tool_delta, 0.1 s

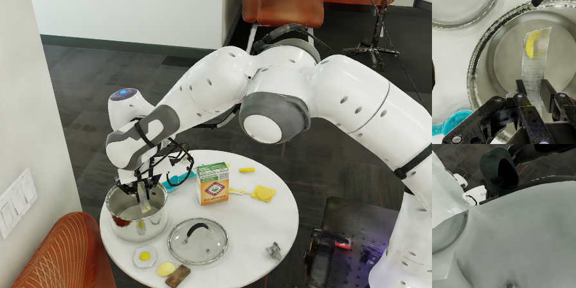R -213 880 943, 4 100 1, -93 4 -37, 24. Camera 973, 0 59 81, 100 0 0

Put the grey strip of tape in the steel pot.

R498522543496500499476
